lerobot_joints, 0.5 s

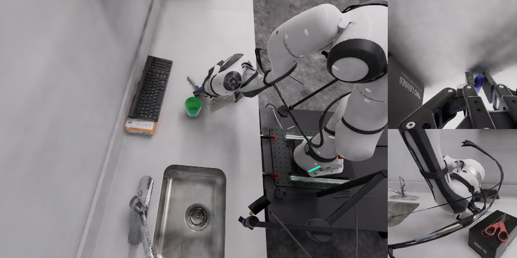R joints -18 16 -13 -131 -85 168 107, 535 -283 172, 33 -48 -81, 82 57 0, 14. Camera 529 369 1030, 3 -45 -89, -100 -7 0
{"j1.pos": -17.5, "j2.pos": 15.7, "j3.pos": -12.7, "j4.pos": -130.5, "j5.pos": -84.6, "j6.pos": 168.5, "j7.pos": 107.5, "grip.pos": 16}

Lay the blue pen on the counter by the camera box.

{"j1.pos": -17.5, "j2.pos": 16.2, "j3.pos": -12.7, "j4.pos": -130.0, "j5.pos": -85.1, "j6.pos": 168.7, "j7.pos": 107.9, "grip.pos": 4}
